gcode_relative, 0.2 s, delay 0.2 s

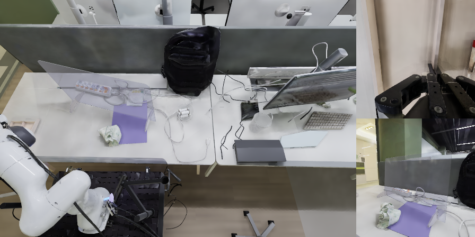R 386 667 27, -3 1 -100, 0 100 1, 5. Camera 5 -464 1106, 44 1 -90, 1 -100 -1

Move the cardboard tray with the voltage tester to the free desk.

G91 G1 X0.3 Y0.0 Z0.3 A-0.1 B0.0 C0.2 S0.0
